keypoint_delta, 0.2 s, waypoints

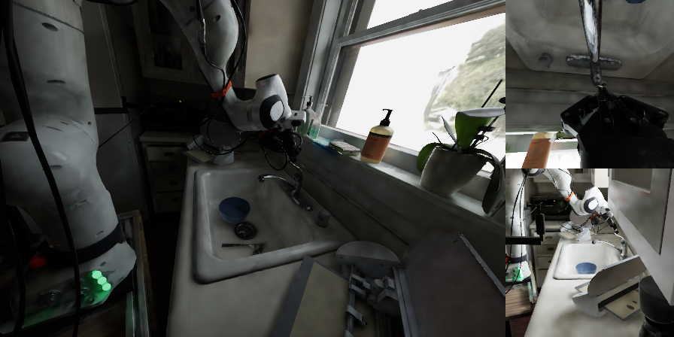R 204 239 648, 49 84 24, -43 -1 90, 6. Camera 441, 5 42 91, 99 -11 0

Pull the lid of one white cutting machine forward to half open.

R494468490500502494496502502
